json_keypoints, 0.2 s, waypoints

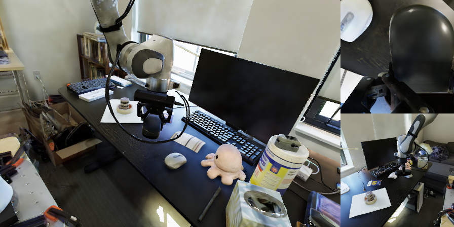R 517 -43 110, 0 1 -100, -54 84 1, 68. Camera 68 -457 491, 71 53 -45, 65 -75 13
{"arm": {"points": [517.0, -44.6, 229.7, 540.6, -80.0, 109.2, 492.9, -6.2, 110.2]}}

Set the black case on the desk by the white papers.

{"arm": {"points": [533.1, 32.1, 195.7, 545.4, 11.6, 75.7, 521.2, 53.2, 75.7]}}
